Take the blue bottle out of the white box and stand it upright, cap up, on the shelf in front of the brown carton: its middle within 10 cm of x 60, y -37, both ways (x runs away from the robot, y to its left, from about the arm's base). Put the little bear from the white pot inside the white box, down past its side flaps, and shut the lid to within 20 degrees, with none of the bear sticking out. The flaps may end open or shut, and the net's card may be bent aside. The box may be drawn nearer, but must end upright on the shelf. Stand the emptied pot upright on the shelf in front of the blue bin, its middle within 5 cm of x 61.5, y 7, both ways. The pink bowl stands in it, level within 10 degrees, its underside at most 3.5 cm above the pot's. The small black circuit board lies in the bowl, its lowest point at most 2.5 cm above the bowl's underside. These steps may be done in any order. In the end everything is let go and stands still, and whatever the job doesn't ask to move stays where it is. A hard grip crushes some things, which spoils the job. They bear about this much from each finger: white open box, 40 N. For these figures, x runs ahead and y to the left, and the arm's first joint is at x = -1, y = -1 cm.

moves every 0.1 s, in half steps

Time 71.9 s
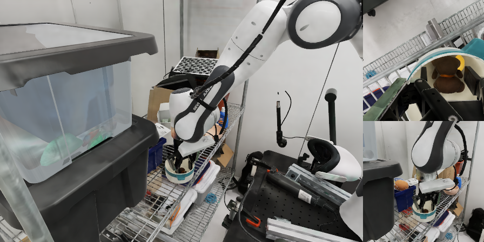C529 R507656419504600495415501448054e576508379

R477524504
R477522506
R479520507
R479520505
R481518505
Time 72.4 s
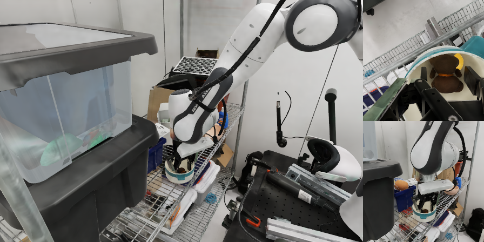C529 R505657419503600495415500448054e575510380

R487514504
R493508503
hold
hold
R502496500
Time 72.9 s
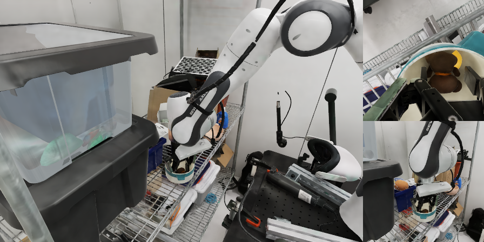C529 R503659419503600495415500448054e574512380

R502496498
R504496499
R504496499
R504496499
R504496499
R504496499
R504496499
R504496499
R504496499
R504496499
R504496499
R504496499
R504496499
R504498499
R504498499
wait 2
